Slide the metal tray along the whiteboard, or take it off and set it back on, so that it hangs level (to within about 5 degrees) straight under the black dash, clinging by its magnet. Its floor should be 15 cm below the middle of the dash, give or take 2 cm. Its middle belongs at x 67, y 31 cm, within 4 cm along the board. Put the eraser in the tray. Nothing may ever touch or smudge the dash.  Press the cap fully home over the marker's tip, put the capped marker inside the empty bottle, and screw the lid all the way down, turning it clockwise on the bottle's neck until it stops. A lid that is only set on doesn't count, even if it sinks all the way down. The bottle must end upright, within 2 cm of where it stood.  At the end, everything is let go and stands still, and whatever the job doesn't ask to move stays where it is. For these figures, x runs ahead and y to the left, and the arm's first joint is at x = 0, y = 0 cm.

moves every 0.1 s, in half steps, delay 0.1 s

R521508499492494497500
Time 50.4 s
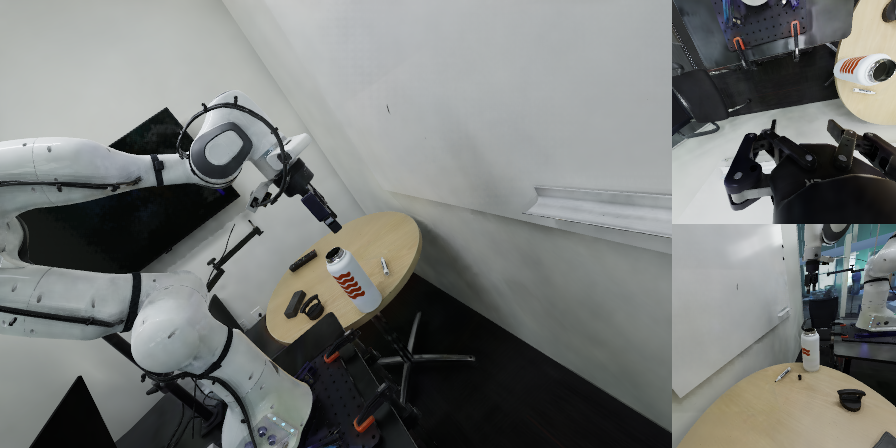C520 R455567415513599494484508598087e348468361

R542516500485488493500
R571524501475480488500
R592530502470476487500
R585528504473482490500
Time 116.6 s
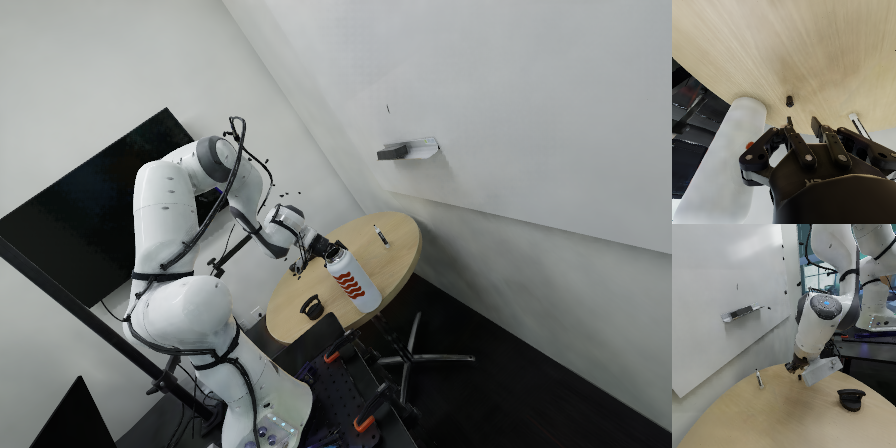C520 R425643502546587483533501594039e401497434

R492518494510512513500
R493518499510512513500
R494518497510512513500
R496518499510512513500
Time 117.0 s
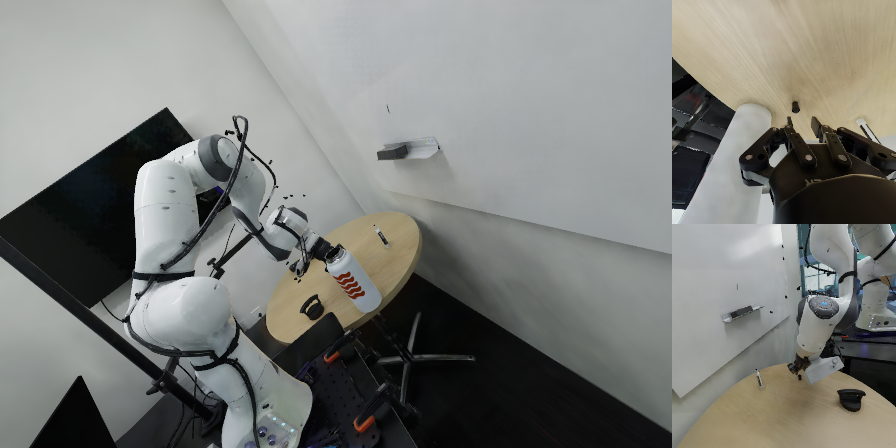C520 R424646499541590483535501594039e403497433

R496518499510512513500
R499516501508510511500e506502500
R499512504508510509500e501502501
R503508509506508506500
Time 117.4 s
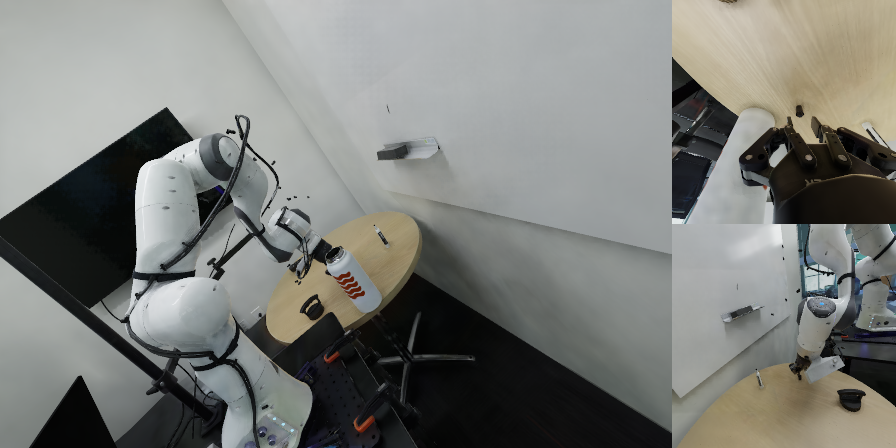C520 R422648497537592484537502593039e404497433

R506504511506508503500
R507502513506506503500
R507502513506506503500
R508502511504506501500
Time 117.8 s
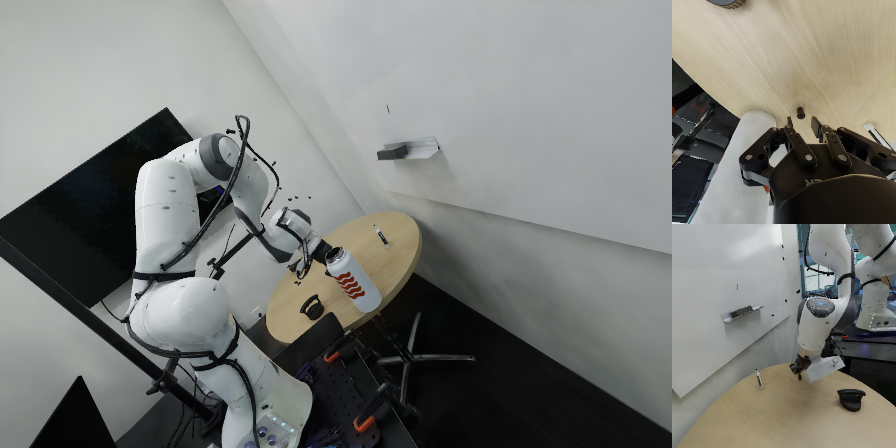C520 R422648497535592484538501592039e404497433

R507500510
R503500509
R501500507
R499500504
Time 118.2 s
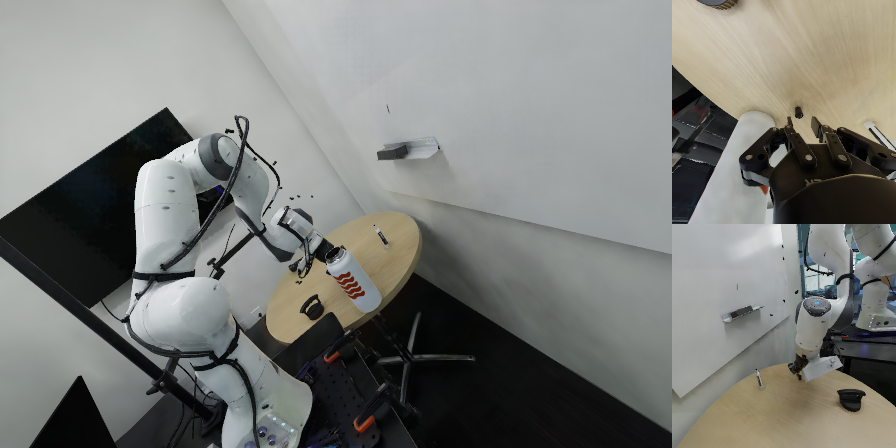C520 R423648498534593485540500592039e404497433

hold
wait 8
R507520496
R513534493
R516544493
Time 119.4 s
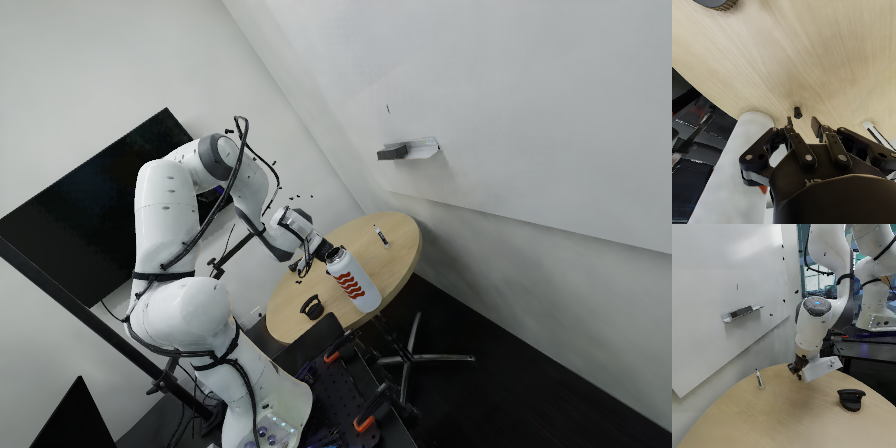C520 R423649498534593484540500591039e404497433

R513542499
R510538504
R510532507
R508530509
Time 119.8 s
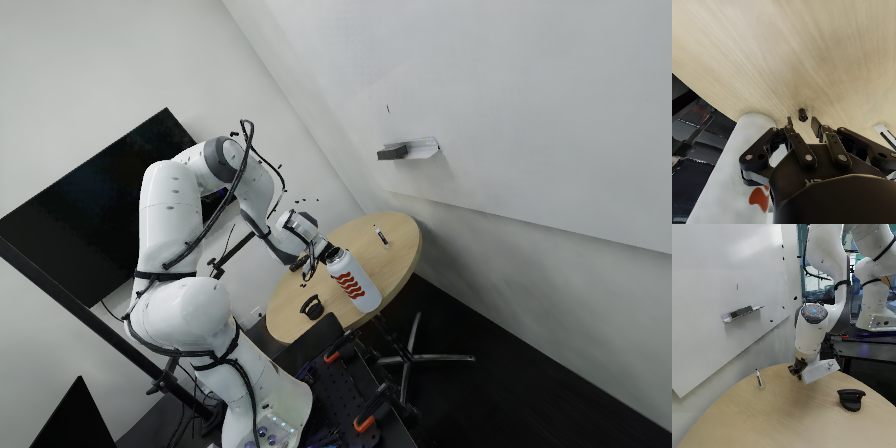C520 R425653496534593483541502591039e405500435

R508528509
R508528509
R508528509
R508524509
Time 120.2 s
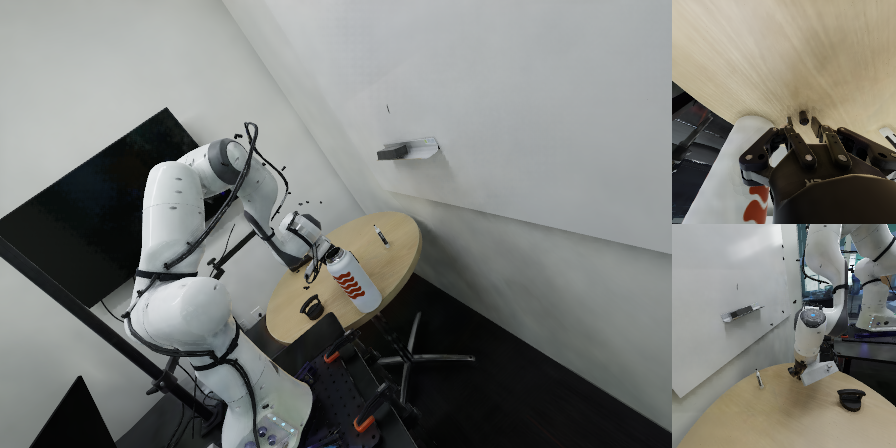C520 R426657496533593483541502591039e406502436

R506518509
R503514509
R501510510
R501508510
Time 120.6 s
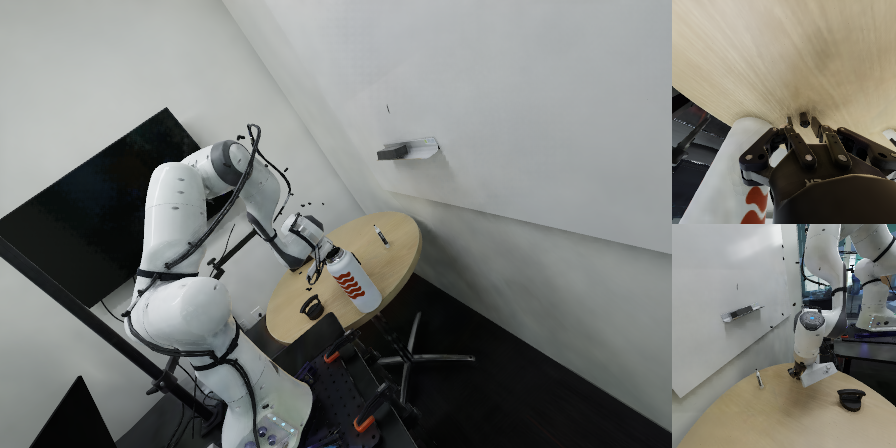C520 R427658496533593483541502591039e406503436

R501508510
R501508510
R501508507
R501506504
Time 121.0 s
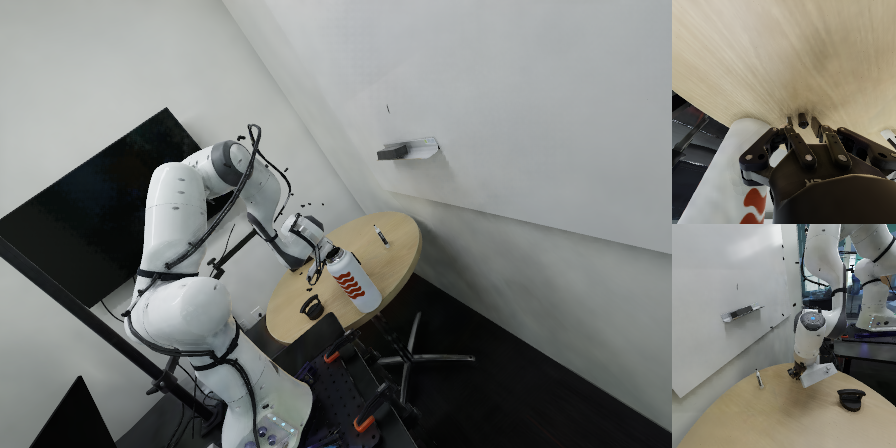C520 R427658496534593484540501591039e406504436

hold
hold
hold
hold
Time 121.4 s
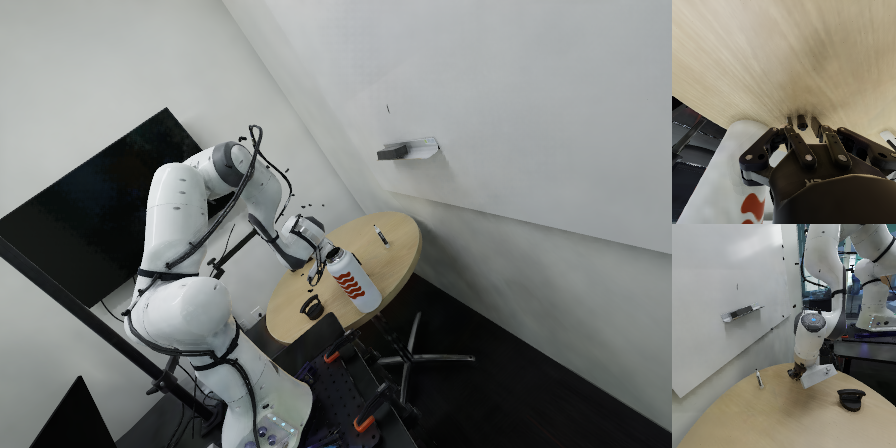C520 R427659497534593485540500592039e407504437

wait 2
R499498499500500500462
R499500499500500500462
R499500499500500500464
R499500499500500500474
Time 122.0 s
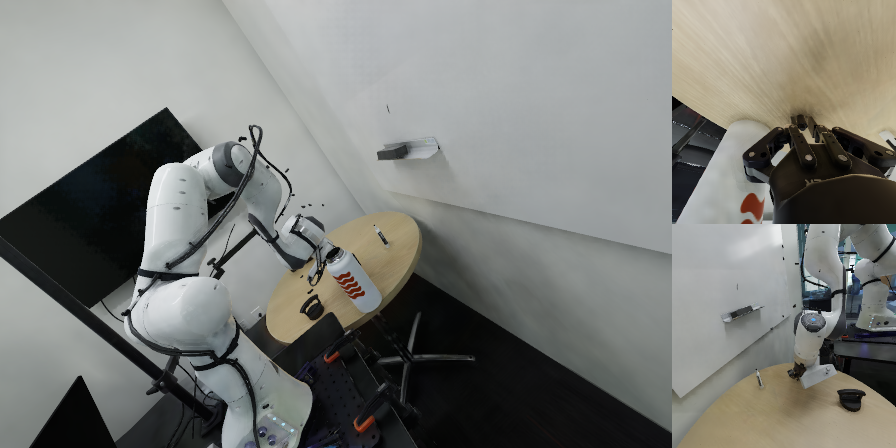C520 R427659497534593485540500592022e406504437

R500500497500500500483
R500500497500500500483
R500500497500500500483
hold
R493472504
R486444511
R510416538
R535392561
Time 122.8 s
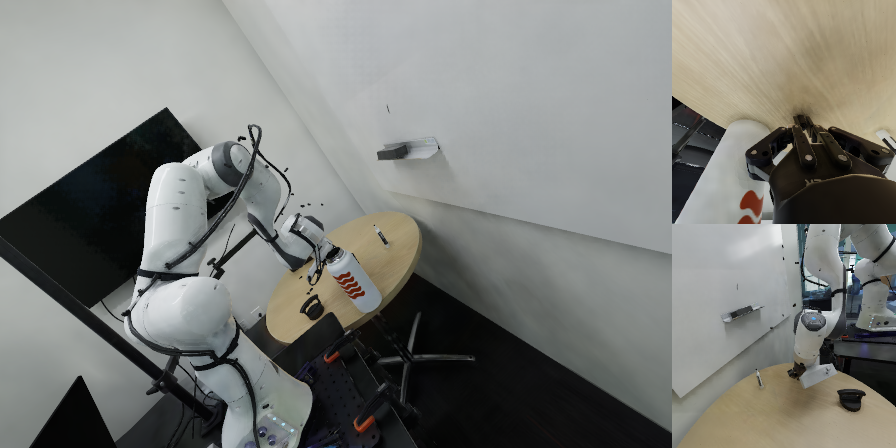C520 R427656500535593487540498592017e406503436

R562382577
R578384586494498503490
R584392586494498506490
R583400587493498507490
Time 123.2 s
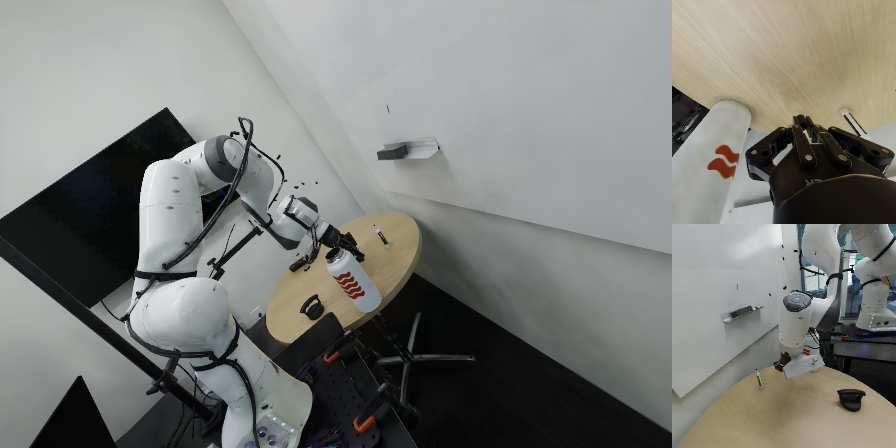C520 R436642511537592488540496591017e407499434

R578410586493498507490
R571418587493498507490
R554454575493498510490
R538486561493500510490
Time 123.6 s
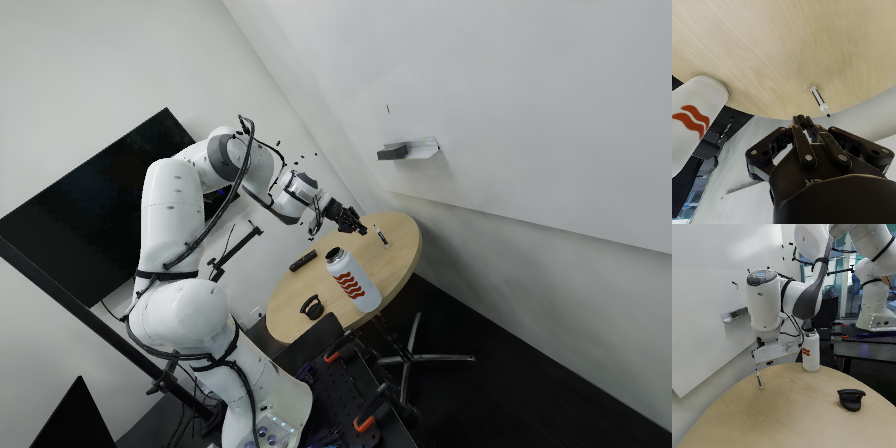C520 R449626524538592488540495592017e409500433

R525512545493500510490
R514520531493500510490
R510520524493500510490
R505516520493500510490
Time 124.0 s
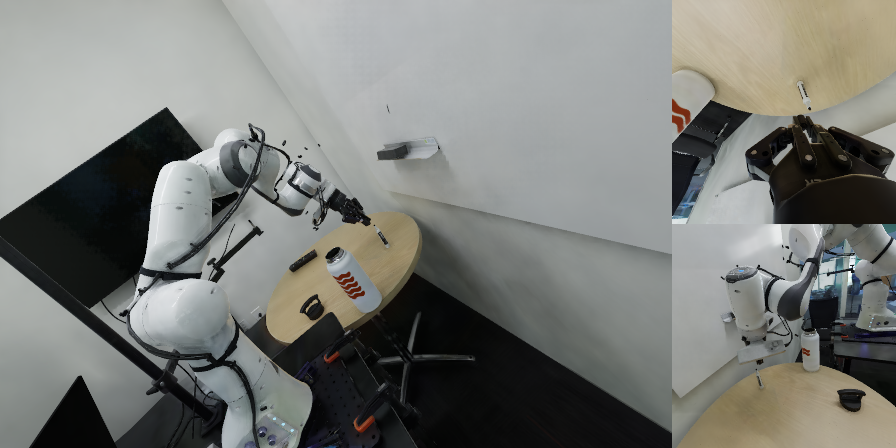C520 R455625531538592488540495592017e411506436

R504512518493498510490
R501510516493498510490
R501510516493498510490
R500510514493500510490
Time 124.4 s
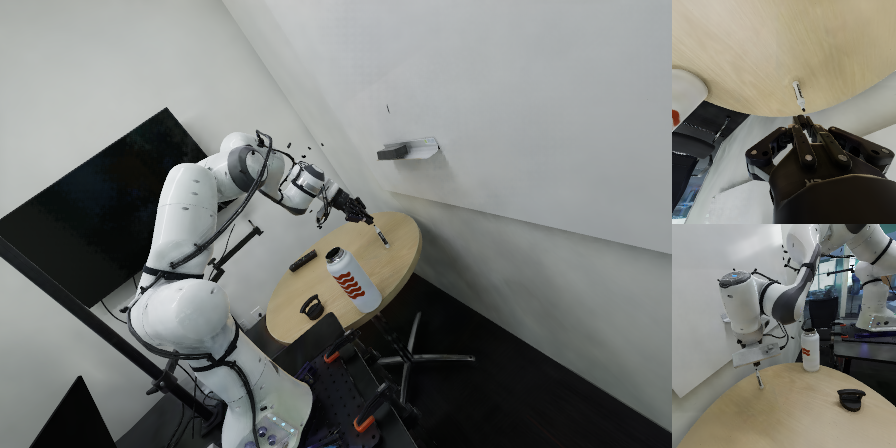C520 R457627534538592488540496592017e412510438

R498508513493500510490
R494508508494500508490
R493506504494498508490
R490504498494498508490
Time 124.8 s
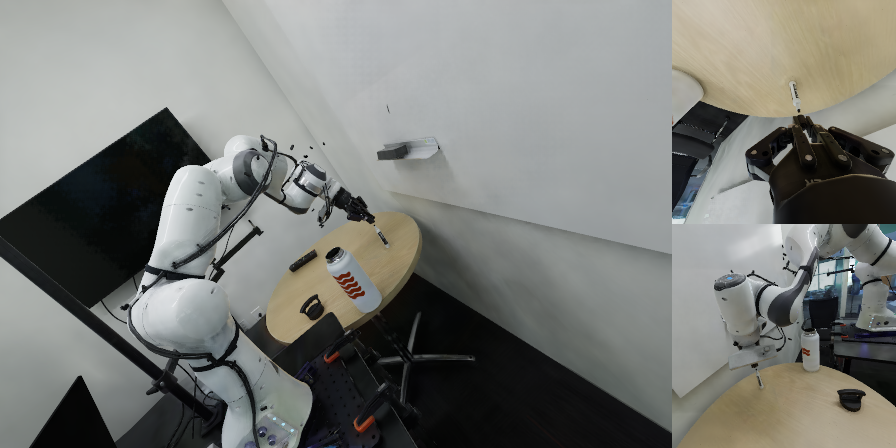C520 R458627536538592488540496591017e412513439

R492502497493498510490
R492500497494498508490
R490500496494500508490
R492500497494500508490
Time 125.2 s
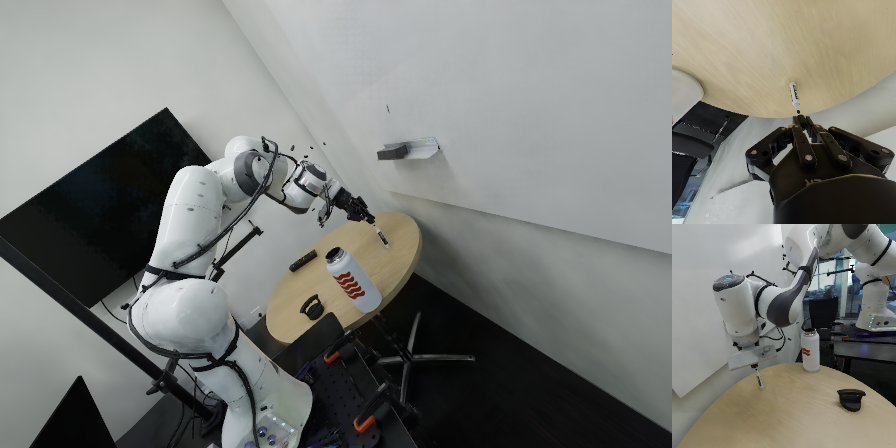C520 R458628536537592487540497592017e412514439

R494502497497500506490
hold
hold
hold
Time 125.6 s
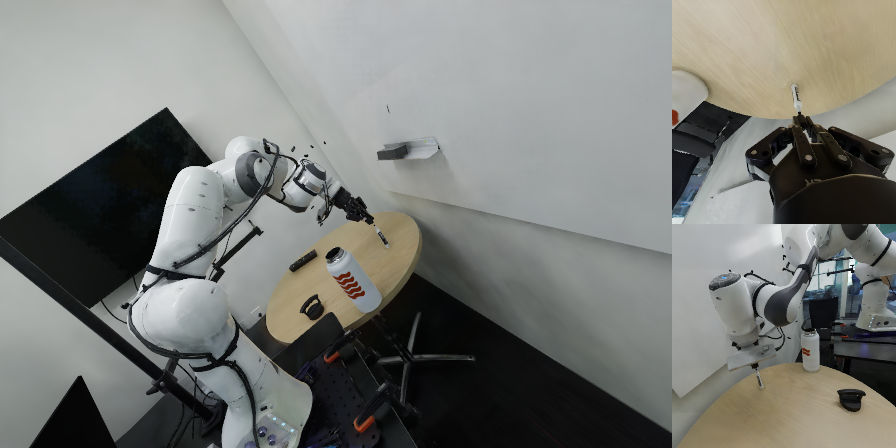C520 R457628536535593485540500592017e412514439

hold
hold
hold
hold
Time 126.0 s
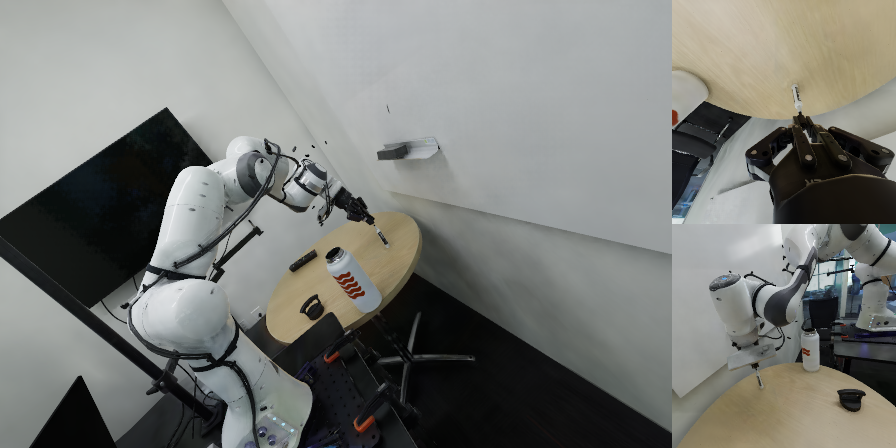C520 R457628536534593485540500592017e412515439

hold
R501508499
R503518500
R503526500
R504534501
R504536504
R507532507
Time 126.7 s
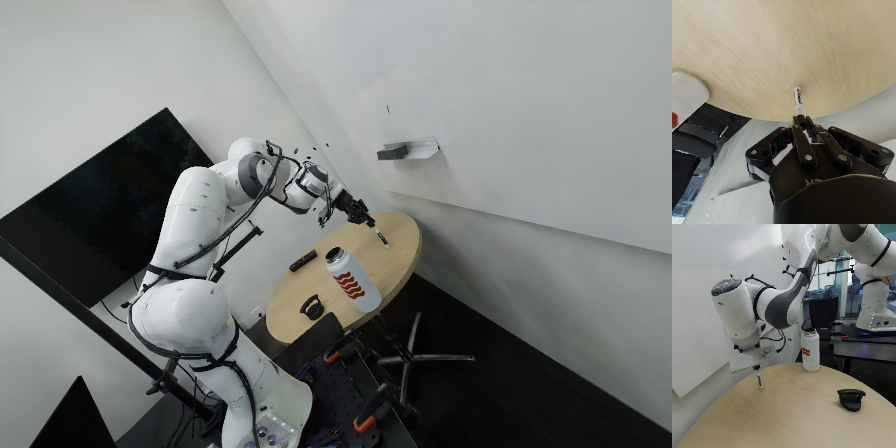C520 R456632535533593484540501592017e413516440

R507526510
R508524511
R508522511
R508522511
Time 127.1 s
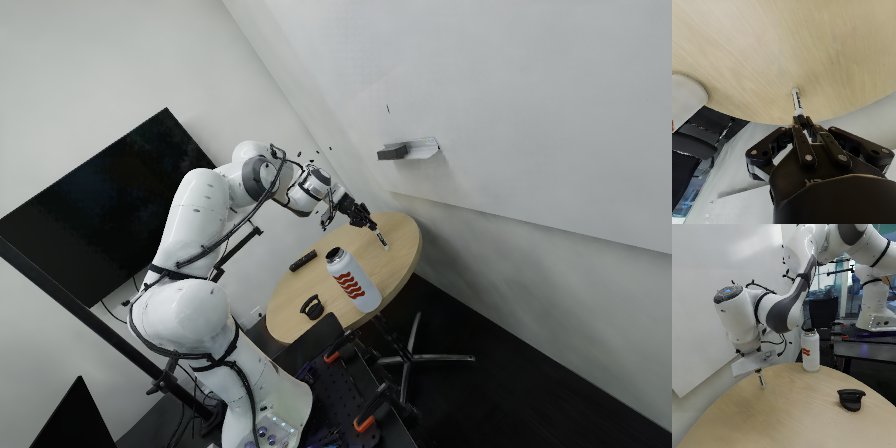C520 R456635534533593484540502592017e413518440

R510522510503498494490
R508522509503498494490
R508522509
R508518509503498494490
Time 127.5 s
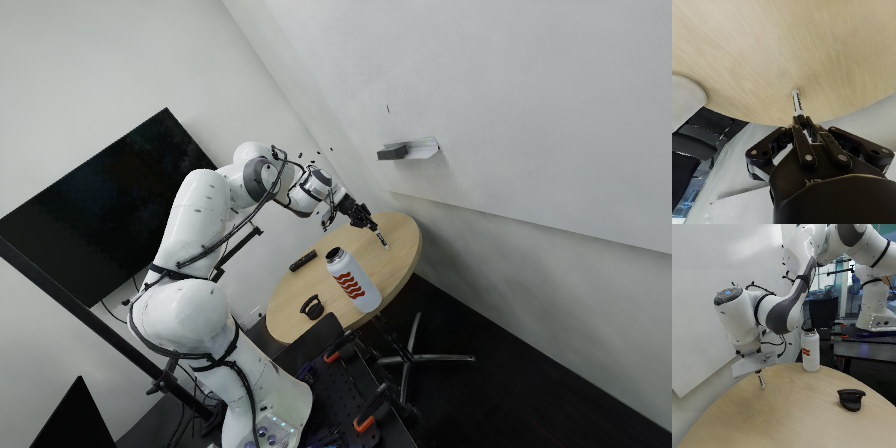C520 R456636535532593484540502592017e413519441

R508516509503498494490
R508516509503498494490
R508516509503498494490
R507516507
R506516506
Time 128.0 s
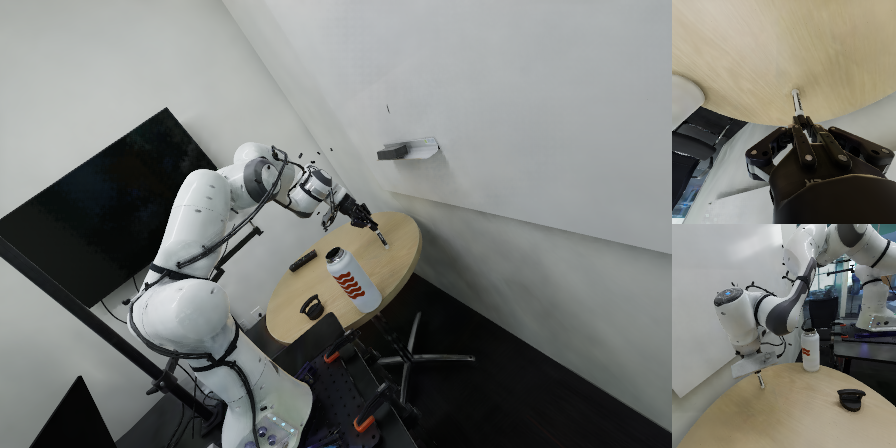C520 R457636535533593484540501592017e413520441

R504516504
R503516503
R501516501
R501516501
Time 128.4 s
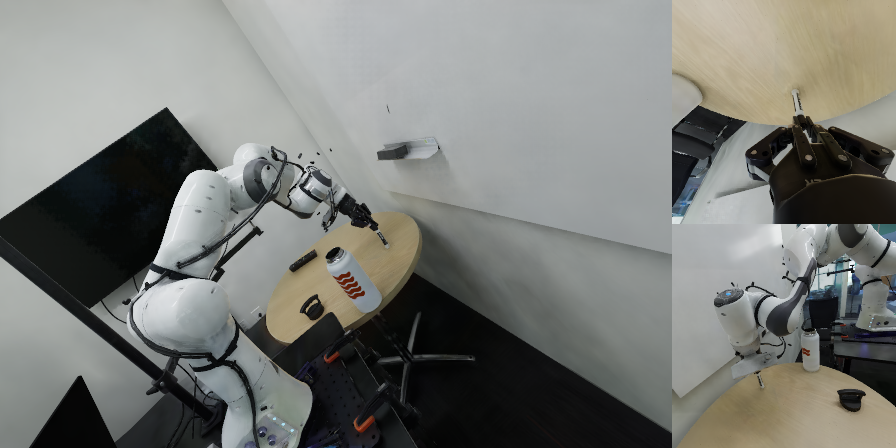C520 R457636536534593485539501592017e412519441

R501516501
R501516501
R501516501
R501516501
R501516501
R501516501
R500490500
R500462500
R496432490503498500490
R492402477501496499490
R479368450500488500490
R468346422499482501490
R468372422499484501490
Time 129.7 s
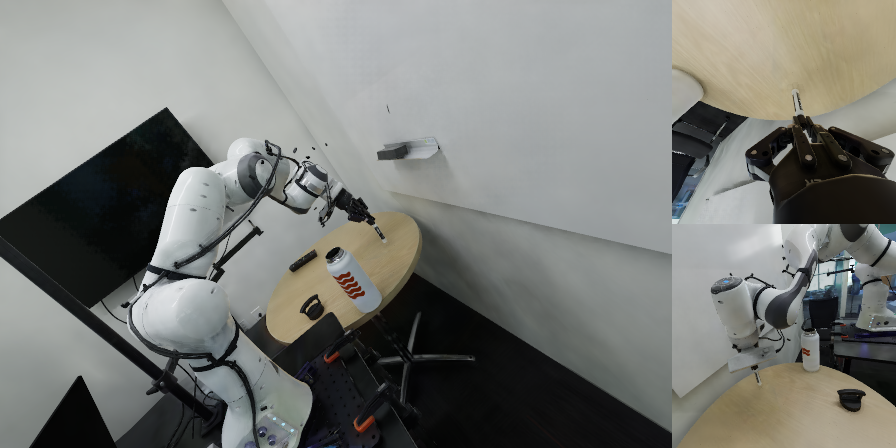C520 R456625536535593488536499593017e412511438

R465368405497482500490
R460368394496478501490
R465398408496482501490
R464386401497480500490
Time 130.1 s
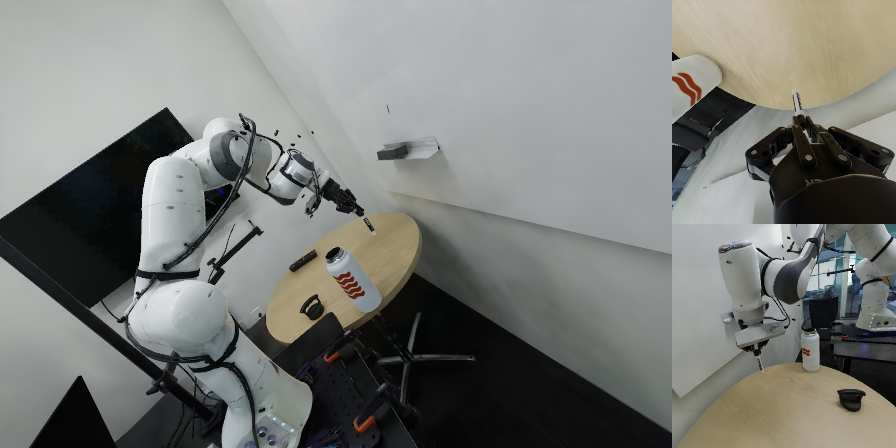C520 R454611529536593490529499596017e411497430

R460376394497478500490
R464400409497482500490
R461386401497482500490
R458376395499480501490
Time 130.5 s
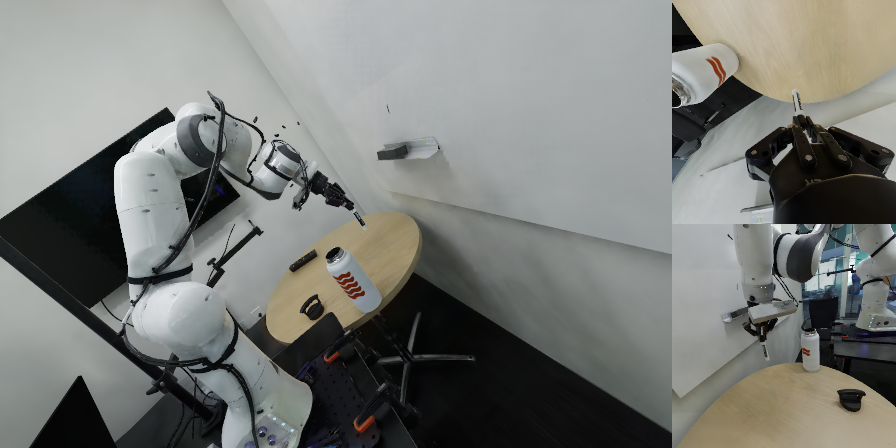C520 R450598521537593493520499598017e407484419

R453364384499478501490
R463390399499482501490
R460388391499482499490
R453402375499480499490
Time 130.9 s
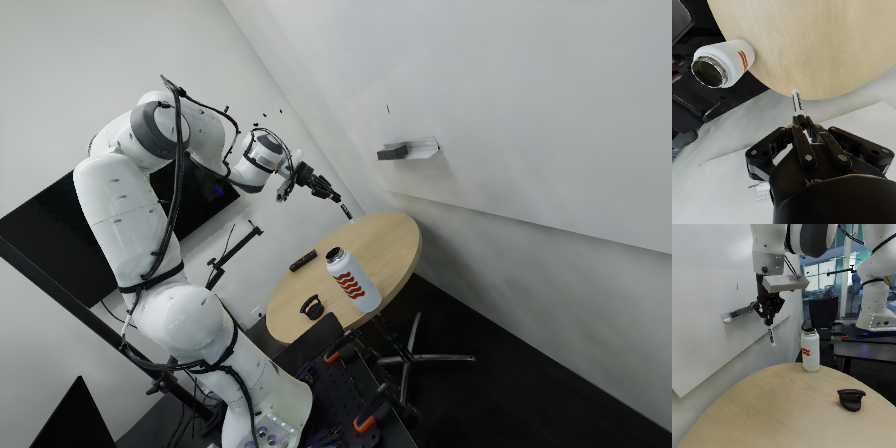C520 R446580511537593497510499599017e398471405

R443404357497476500490
R454428377499482499490
R457448377499484496490
R459468381499486496490
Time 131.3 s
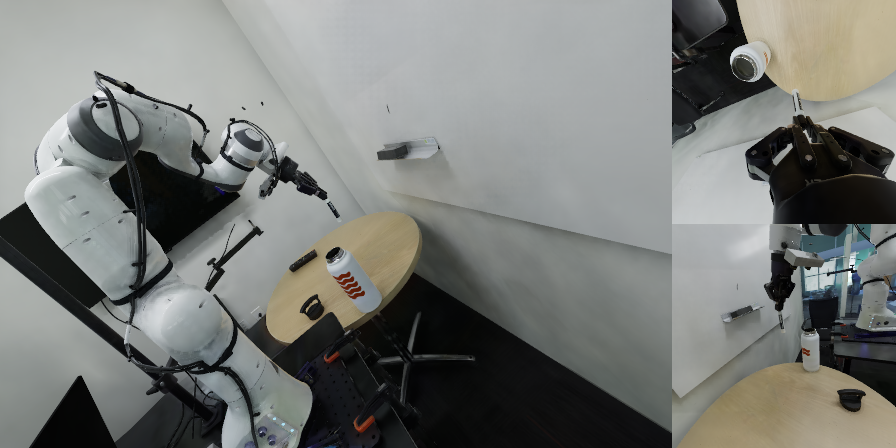C520 R440569498536593500501500600017e388464391

R460482385500486497490
R460492385500488497490
R466496391500490497490
R470498398500490497490
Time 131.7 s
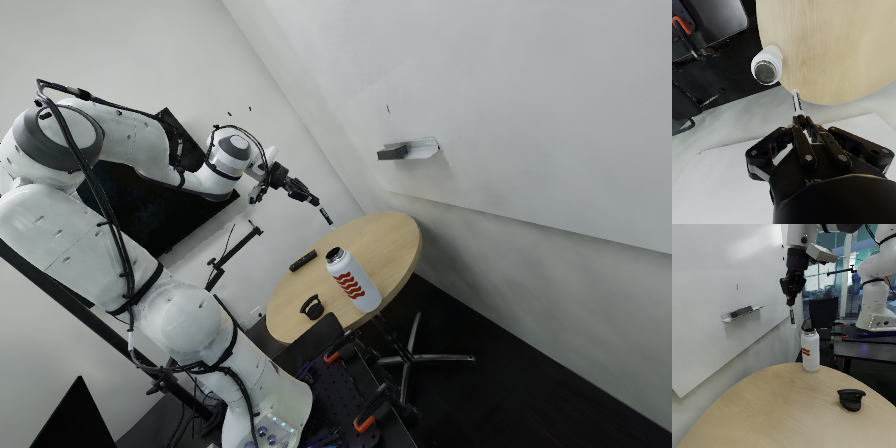C520 R435569488536593502495500600017e379461382

R473500409500492497490
R479496431501494499490
R481496440501494499490
R483496449
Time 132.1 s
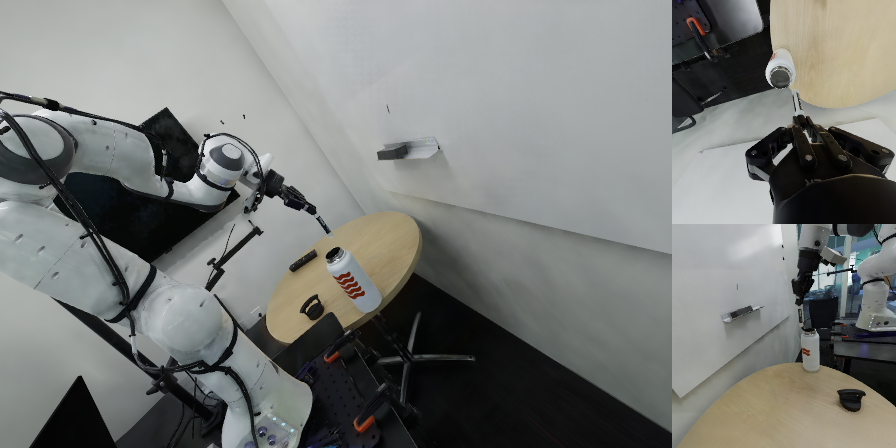C520 R432570479537593502492501600017e373461374

R483496452
R483496455501496499490
R485496456
R485496456
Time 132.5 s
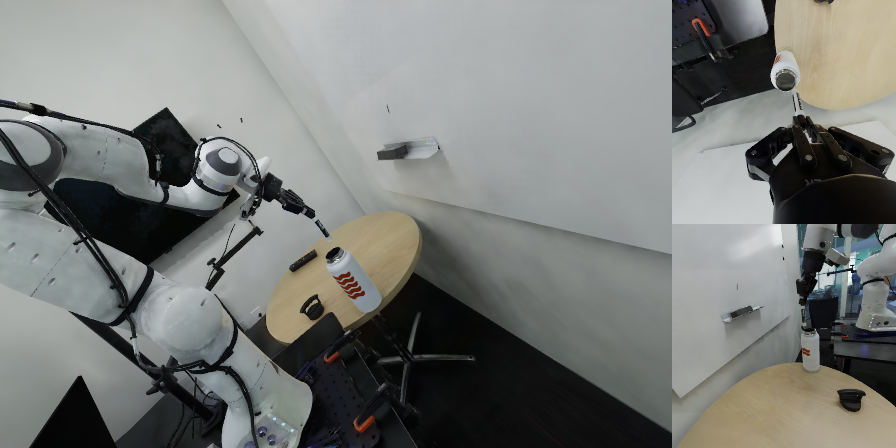C520 R430571475537593503490501600017e370461371

R486496457501496499490
R486494460
R489494466
R492492472
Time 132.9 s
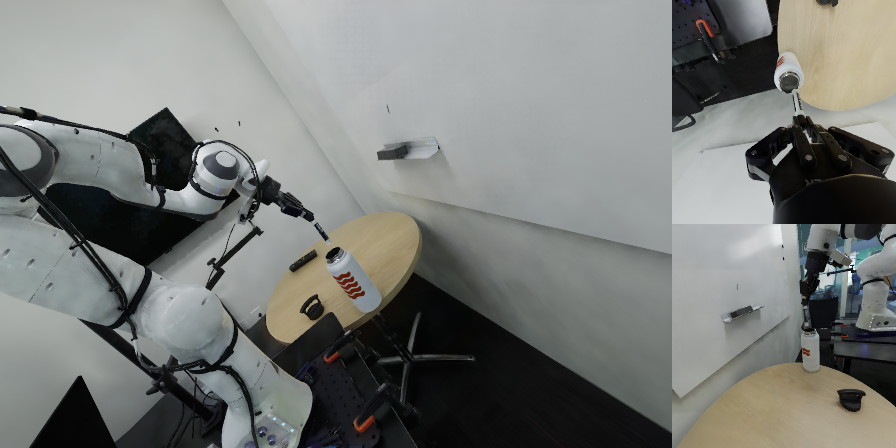C520 R429572473537593504489500599017e369461368

R493492476
R495494477
R495494477
R495494477
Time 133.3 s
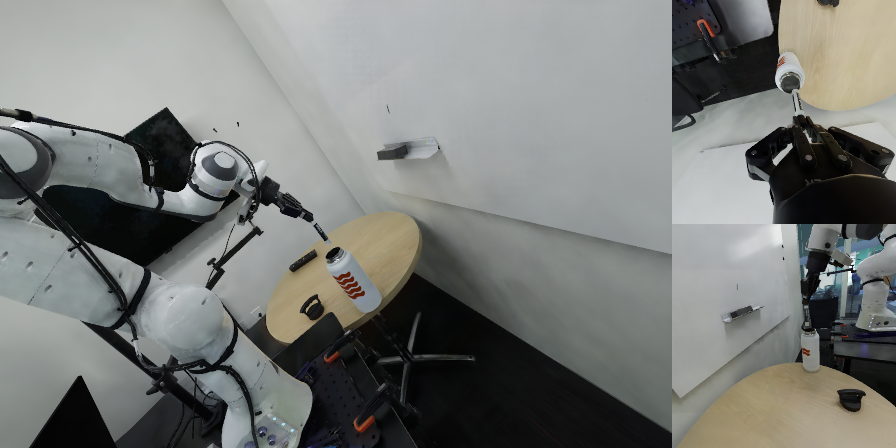C520 R429571472537593504489500599017e368461366

R495494480
R497494486
R497496491
hold
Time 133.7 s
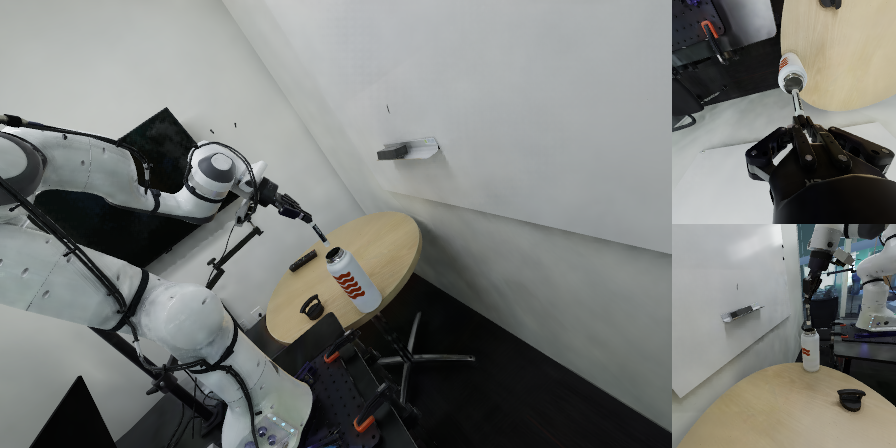C520 R428570469538593505488500599017e366462364

hold
R501502504
R501502504
R501502504
R500502506
R500502506
R500502506
R500502506
R500502506
R500502506
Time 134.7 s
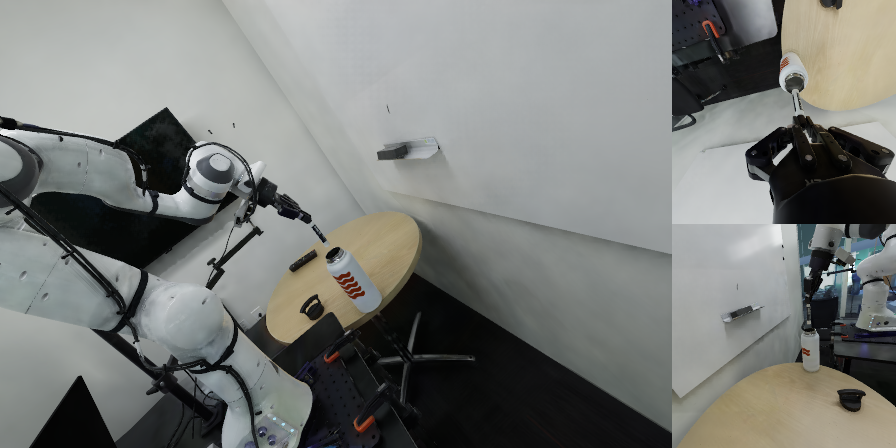C520 R428571469538593505488500599017e365462363

R501500504
R501500504
hold
hold
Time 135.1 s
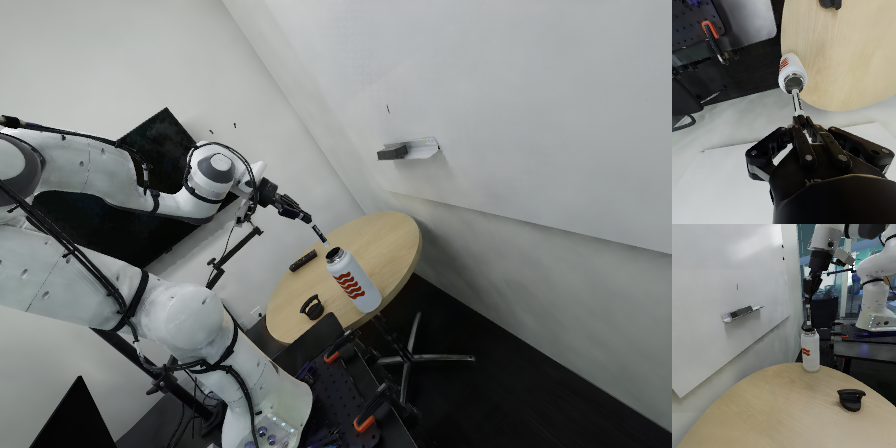C520 R428571469537593505488500599017e366462364

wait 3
R500514494
R499528493
R499546493
R500560492
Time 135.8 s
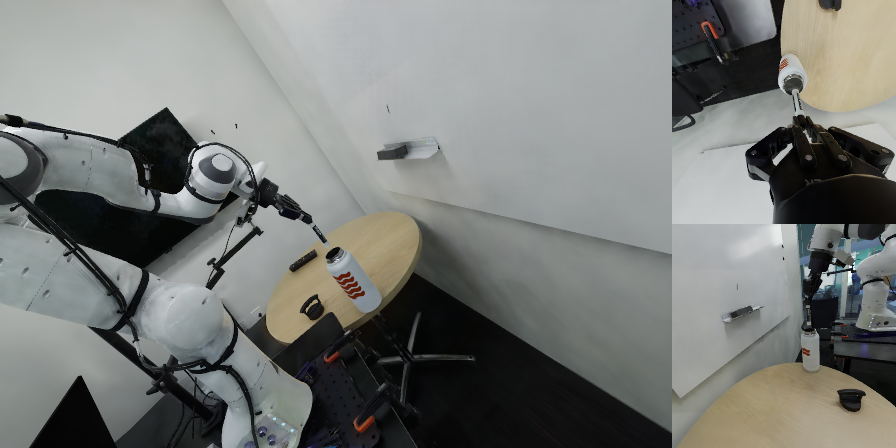C520 R428572469537593504488500599017e367462365

R501578493
R503592494
R504572496
R503574497
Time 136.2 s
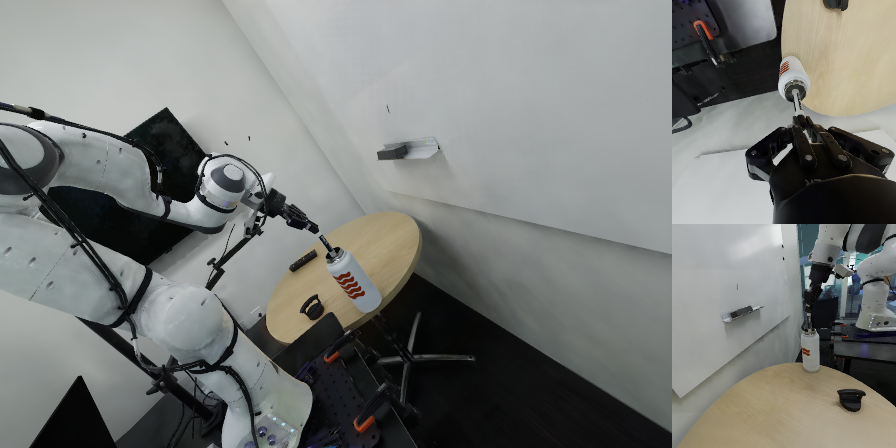C520 R427584469536593504487501599017e371461371

R503566500
R501564499
R500562497
R500544497
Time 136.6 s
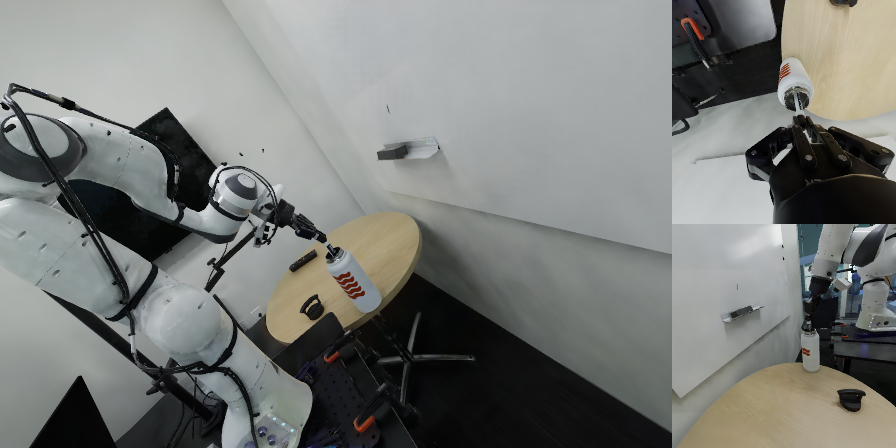C520 R428592469537593504487501599017e375461377

R499536499
R499530499
R499526499
R500524500
